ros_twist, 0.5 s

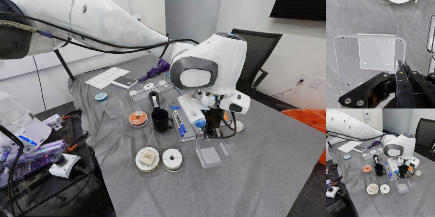R 591 -507 113, -6 -7 -100, 41 91 -9, 3. Camera 307 -658 536, 40 62 -67, 81 -58 -6

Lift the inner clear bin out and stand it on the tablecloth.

twist: {linear: {x: -0.001, y: 0.001, z: -0.028}, angular: {x: -0.01, y: 0.01, z: 0.00}}
gripper: {position: 0.000}
